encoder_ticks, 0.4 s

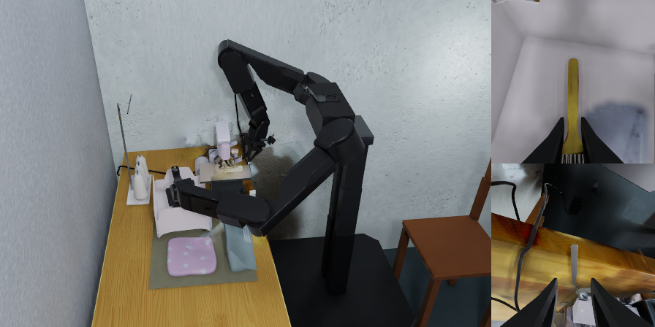R joints 65 178 3 -137 24 8 41, 268 -200 44, 32 13 -94, -39 92 0, 34. L joints 61 -26 -62 62 60 -46 -53, 552 81 52, 15 -58 -80, -97 -25 0, 18. Camera 444 1510 1188, -8 -82 -56, -100 10 0
2791,4076,2083,491,2324,2137,2513,34,2747,1754,1345,2750,2734,1519,1447,18

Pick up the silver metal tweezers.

2788,4075,2085,499,2333,2133,2503,35,2747,1754,1345,2750,2734,1519,1447,0
